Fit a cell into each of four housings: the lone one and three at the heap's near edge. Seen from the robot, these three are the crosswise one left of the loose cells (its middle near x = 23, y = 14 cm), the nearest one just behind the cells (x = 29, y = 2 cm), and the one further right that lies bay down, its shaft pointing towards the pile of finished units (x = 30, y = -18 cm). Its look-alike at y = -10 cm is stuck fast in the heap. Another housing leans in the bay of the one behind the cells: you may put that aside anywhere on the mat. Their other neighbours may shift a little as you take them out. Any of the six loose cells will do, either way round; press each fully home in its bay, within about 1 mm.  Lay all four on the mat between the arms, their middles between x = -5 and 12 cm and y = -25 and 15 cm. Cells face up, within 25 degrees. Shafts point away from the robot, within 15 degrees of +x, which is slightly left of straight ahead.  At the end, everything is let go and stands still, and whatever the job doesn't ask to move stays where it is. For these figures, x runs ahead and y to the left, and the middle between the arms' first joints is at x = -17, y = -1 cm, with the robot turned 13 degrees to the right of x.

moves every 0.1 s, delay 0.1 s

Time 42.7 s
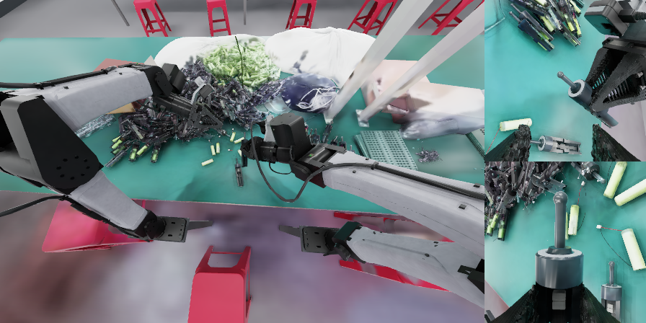C567 R496608308434563541573566516026 L477595326585549482514445417041

R515530489497498468490 L491526498506516519500
R517533488497499467490 L493526499506516519500
R518533487497499467490 L493527499506516520500
R518530487497499467490 L492527499505516520500
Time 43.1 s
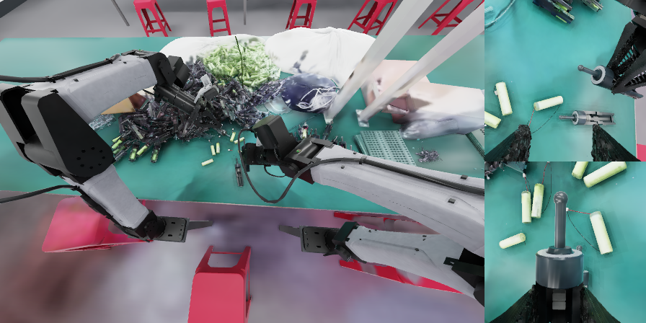C567 R497615306450578538586548517026 L476598329575563481510461408041

R519529489497499467490 L491526500505516520500
R520528490497499469490 L490527501505515520500
R521528490497499470490 L489527500505515521500
R520528491496500475490 L489528500505515521500
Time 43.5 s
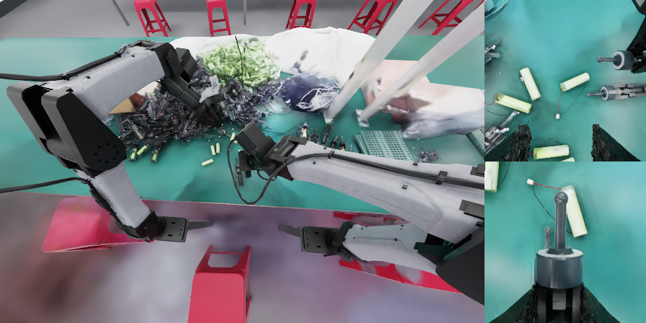C567 R498623303471589535595524518025 L475602333561578484501478402041

R518527493495500479490 L490527501506515521500
R516520495496501484490 L489527501505515522500
R514514496497501488490 L488527502505515522500
R512506496498500491490 L488527504506515522500
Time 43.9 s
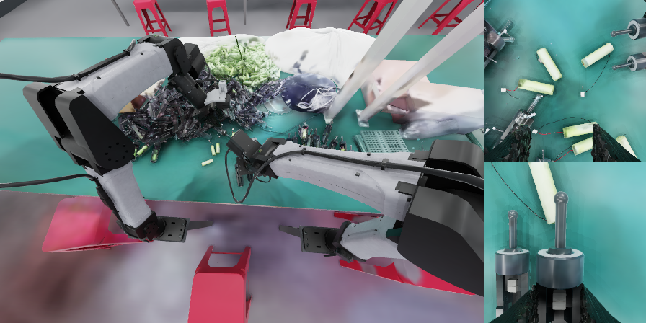C567 R500632302485594531598510517025 L474605337545589490490494401041

R510502496498500493490 L487528503506515522500
R509501496498500494490 L487528504506515522500
R510501496499500494490 L488527507507516522500
R510501496498500493490 L489527511509516522500
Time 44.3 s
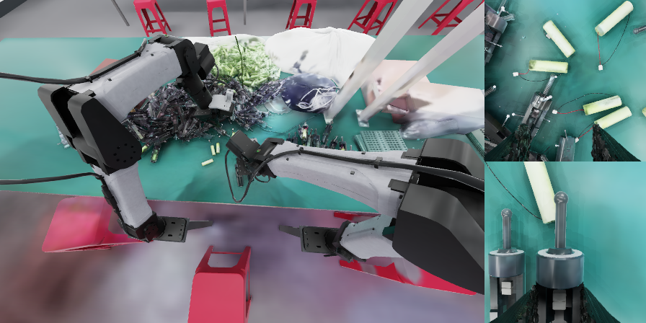C567 R500632302487594531598509517025 L472609340525597498474504404041

R510502495498500493490 L489526513510516521500
R509501496499500494490 L489526514511516521500
R507502496499500496490 L489527514510516521500
R505501497 L488530512509516522500
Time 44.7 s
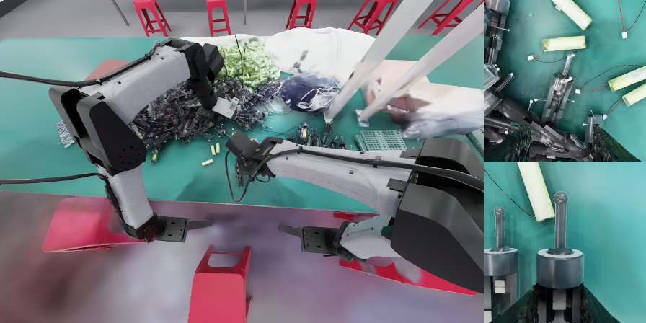C567 R502632301490595530599505517025 L471612345510599511457514411041

R503501498 L488529511509516521500
L489527507505512517500
L490524505503509515500
L491520505502506512500
